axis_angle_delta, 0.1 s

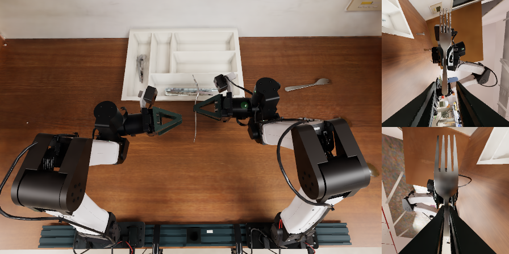R 327 -7 191, -1 100 -1, 24 0 -97, 9. L 295 49 186, 11 -99 2, -24 -1 97, 39. Camera -5 10 813, 40 0 -91, 0 -100 0

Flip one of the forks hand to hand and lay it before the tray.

right gripper: 0.0
left position: 0.0 -0.6 -0.1; rotation: 0.04 -0.35 0.94 0.3; gripper: 4.0
